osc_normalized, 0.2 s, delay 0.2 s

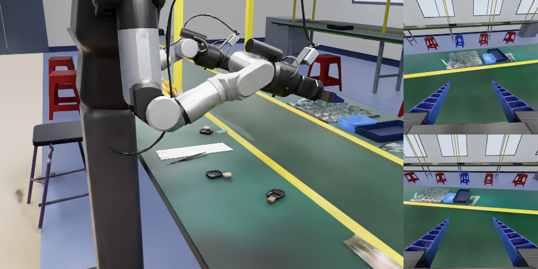R 537 -227 216, 95 13 -28, 13 -99 0, 103. L 531 231 202, 95 -12 -30, -13 -99 0, 103. Camera -184 -1137 501, 33 88 -34, 94 -35 0

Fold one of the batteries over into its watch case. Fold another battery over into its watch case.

[-0.143, -0.096, -0.076, 0.134, 0.080, -0.010, -0.36, -0.114, -0.011, -0.068, -0.071, 0.113, -0.047, -0.35]
